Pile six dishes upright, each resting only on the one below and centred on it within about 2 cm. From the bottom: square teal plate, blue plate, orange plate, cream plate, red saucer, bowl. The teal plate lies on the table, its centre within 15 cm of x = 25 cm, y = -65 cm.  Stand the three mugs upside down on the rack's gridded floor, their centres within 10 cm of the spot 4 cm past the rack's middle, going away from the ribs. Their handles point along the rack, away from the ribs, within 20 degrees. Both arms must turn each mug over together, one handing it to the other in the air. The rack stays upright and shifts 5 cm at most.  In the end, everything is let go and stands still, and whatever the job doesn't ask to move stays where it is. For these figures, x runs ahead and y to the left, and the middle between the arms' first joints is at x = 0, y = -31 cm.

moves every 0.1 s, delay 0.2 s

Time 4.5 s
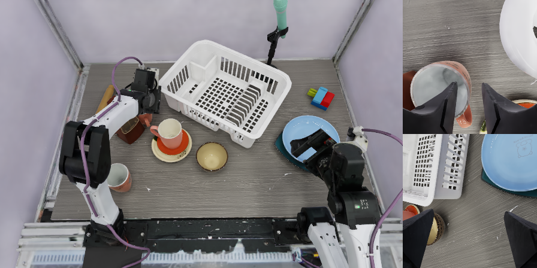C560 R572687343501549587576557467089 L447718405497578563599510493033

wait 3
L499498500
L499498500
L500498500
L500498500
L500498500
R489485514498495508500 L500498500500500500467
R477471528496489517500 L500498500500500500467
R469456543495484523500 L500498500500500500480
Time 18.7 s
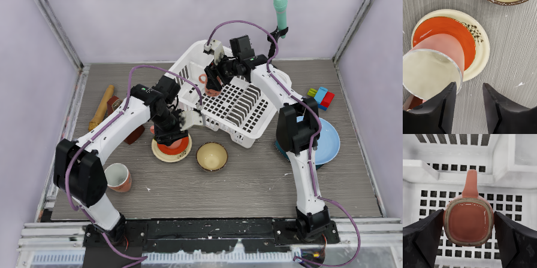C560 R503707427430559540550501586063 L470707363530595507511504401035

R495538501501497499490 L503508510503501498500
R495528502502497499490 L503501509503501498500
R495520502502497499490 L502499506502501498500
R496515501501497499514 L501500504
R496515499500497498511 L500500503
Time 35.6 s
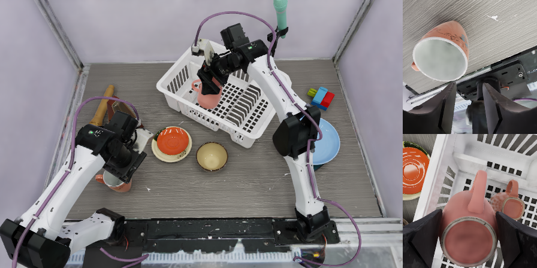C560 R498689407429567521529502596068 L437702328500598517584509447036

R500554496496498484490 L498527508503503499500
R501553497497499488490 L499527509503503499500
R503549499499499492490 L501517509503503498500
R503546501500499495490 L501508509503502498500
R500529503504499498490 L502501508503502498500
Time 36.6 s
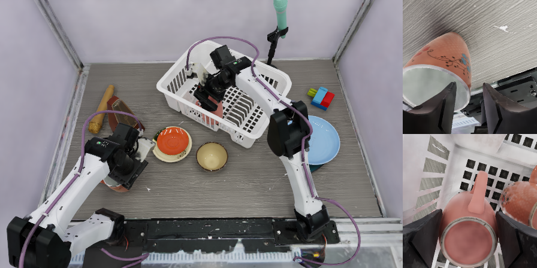C560 R498714406441579516529503596068 L435716329500598518583510445036

R501503500502499498512
R502504498
R506489495
R509473494
R513453492
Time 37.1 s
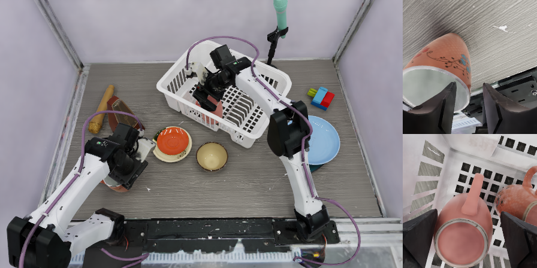C560 R498714408440578518528499596080 L435716329501598518582510444036

R517437492
R516457491
R514490487494501496500
R514526487488501494500
R512533489487501494500
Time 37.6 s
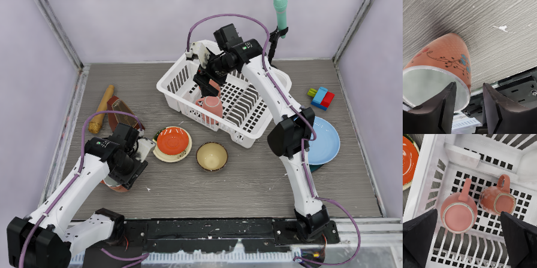C560 R498689408437573525527490596080 L435716329501598518582510444036

R509519494492501496500
R507513497494501497500
R505512498495501498500
R502510500497500499500
R500509500
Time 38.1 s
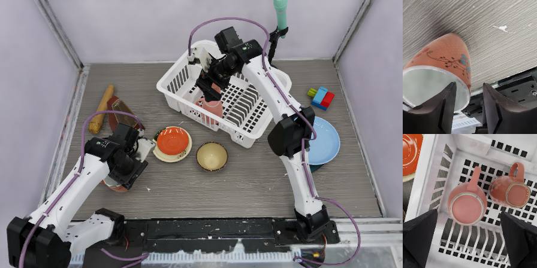C560 R501694405441578519528497596080 L435716329501598518582510444036

R499507500
R499506500
R499504499
R499502499
hold
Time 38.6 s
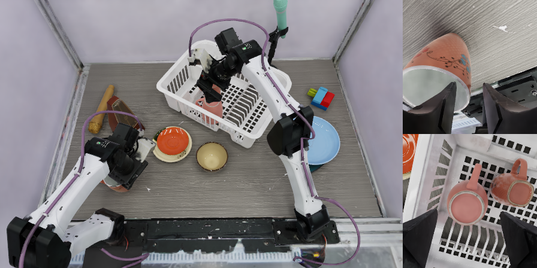C560 R502696405441579518528499596080 L435716329501598518582510444036

R499498500
R498497501
R498497501
R498496501
R498496501
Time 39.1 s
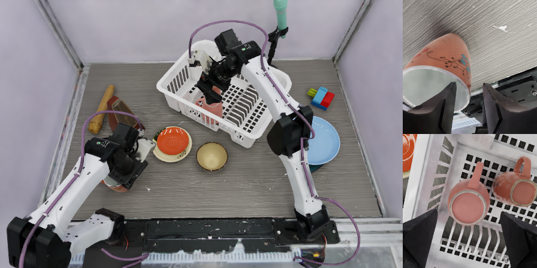C560 R502697405442579517528500596080 L435716329501598518582510444036

R499496501
R499496501
R499497501
R500497501
R500497501
R497485499493510512510 L500500500500500500465
R495473497485521524510 L500500500500500500465
R494461495477528534507 L500500500500500500477
R493444494474533541500 L500500500500500500495
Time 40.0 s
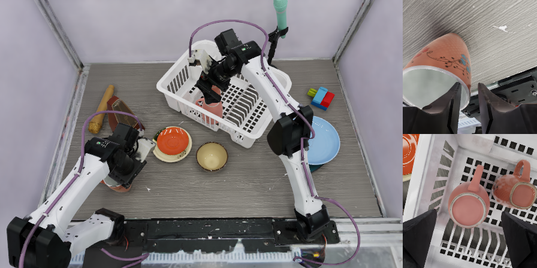C560 R501698405438577516532507595089 L435716329501598518582509444006

R488430497475532545500 L500500500500500500495
R484428496473529547500 L500500501500500500495
R485430497471523547500 L500485501501500500495
R487434498468518546500 L500470502503500500495
R494438497466512544500 L507456510513503496495
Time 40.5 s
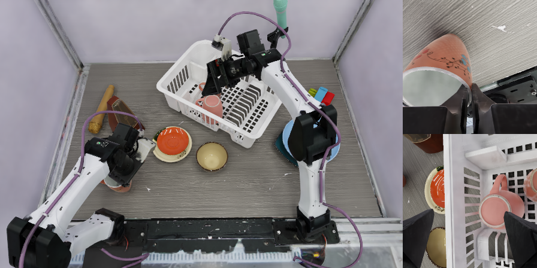C560 R501687402418553522551550569089 L435716329501598518582509444006

R498439496465506542500 L514445520524506492495
R500443492464501538500 L529447535537510487495
R500446489465497535500 L542450545544514483495
R497455484464495530500 L556453557548517480495
R495464482463494527500 L564454566551518478495
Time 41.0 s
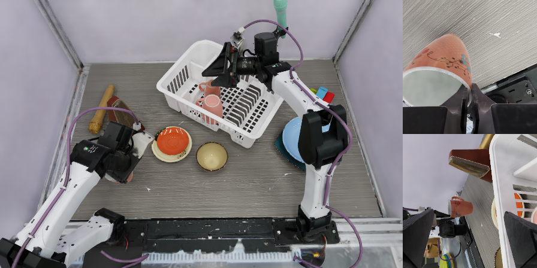C560 R500672403404517520522594525089 L440702333513591540579515440006

R496472486473495519500 L569451566552519478495
R498478492484497512500 L572441565554519478495
R500483497493499507500 L574426563557518478495
R500491500496500503500 L575413561560517478495
R499497501496501502500 L574404558561514480495
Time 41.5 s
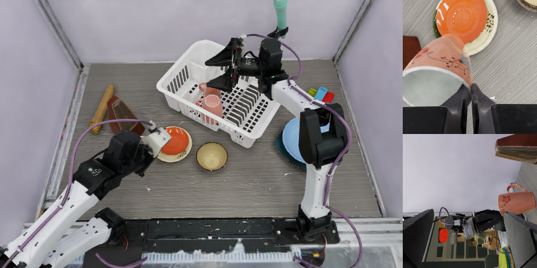C560 R500664399401500512500600497089 L461698348542561567567529432006

R499499502497502501500 L572399554561512481495
R499500502498502501500 L569398546560510482495
R499502502 L566395539560508481495
R499502502 L548404528550505482495
R499501502 L531414517541502482495
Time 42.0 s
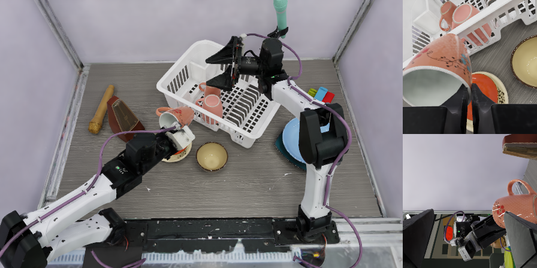C560 R500663398401498511498600495089 L483687363560524576557553438006

R499501502 L515423509531500483495
R499501502 L505432503524499484495
L502442501519499486495
L502449500516500488495
L502453499515500489495
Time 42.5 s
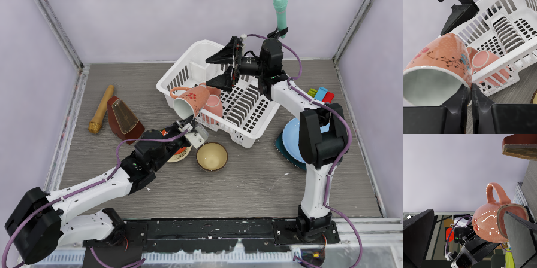C560 R500663399401498512498600494089 L491678368563504577559562449006

L502456499513500489495
L502460499511500490495
L501465499509500491495
L500470500508500492495
L500474500506500493495
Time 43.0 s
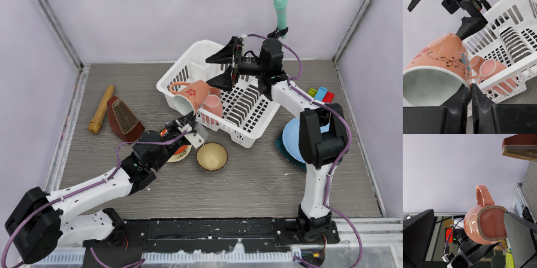C560 R500663399401498513498600494089 L491673368563497577561564453006

L501480500505500495495
L501488500503500497495
L501496500
L501502500
L501505500
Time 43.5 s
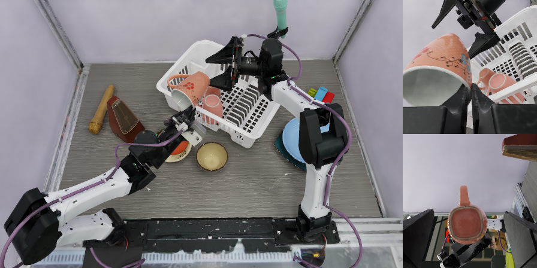C560 R499663399401498513498600494089 L491665368562486577566563458006

L501505500
L501505500
L501505500
L500505500
L500505501
L500505501
L500505501
R496497493500499498500 L500505501
R491493485500498497500 L500504500
R487492479500498497500 L500503501
R486487475 L500502501
R488483474
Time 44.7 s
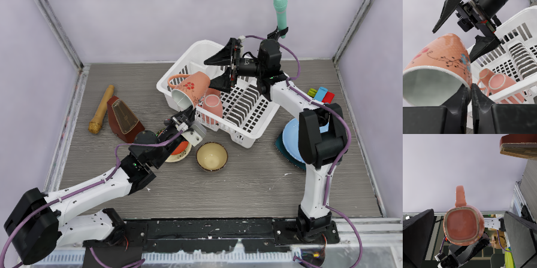C560 R498665398401500511500600493089 L492666368562487577565563458006

R489480475503501500500
R489481477503502500500
R489483477503502500500
R493485484502502501500
R498486491502502501500
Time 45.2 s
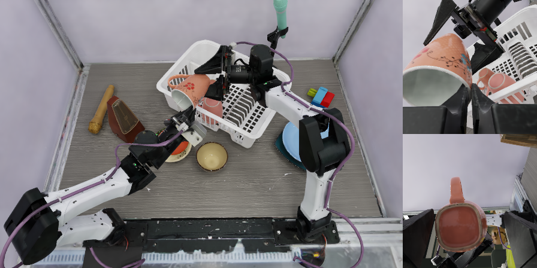C560 R491664388400503509502600492089 L492666368562487577565563458006

R503486497503502501460
R505486498503502501460
R504487497502501501460
R504488496502500501460 L499494500
R504488496502500501460 L499494500
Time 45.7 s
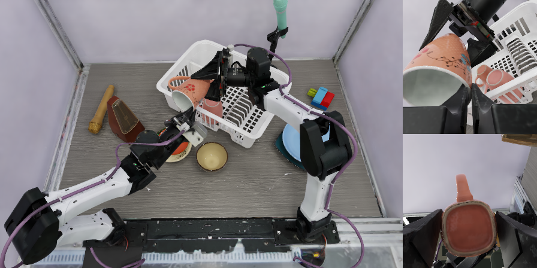C560 R489664387401503511502600493067 L492668368563490577564563457006

R503488496502500501460 L499494500
R503490497 L499496500
R502493497 L499498500
R501496498
R500497498
